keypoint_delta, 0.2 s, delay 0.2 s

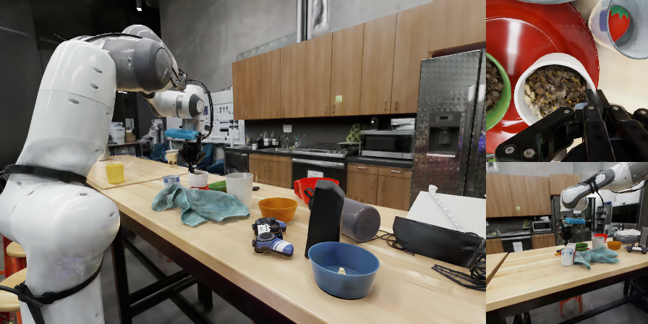R -227 184 1034, -11 99 3, -89 -11 44, 6. Camera 295, -1 15 99, 100 4 0

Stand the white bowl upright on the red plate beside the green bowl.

R507533494495500503506501497
